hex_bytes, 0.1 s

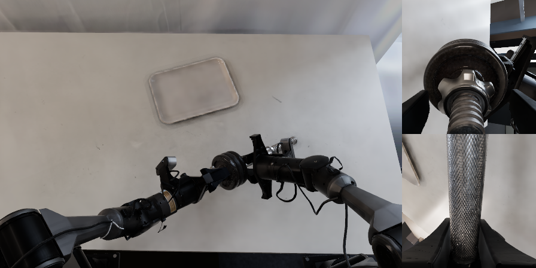R 99 827 278, -64 70 31, 21 56 -80, 25. L 29 785 230, 78 40 48, 43 -90 5, 78. Camera 930, -1 91 41, 100 1 0

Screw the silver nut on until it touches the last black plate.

800800800800800800FFF80080080080781268435E
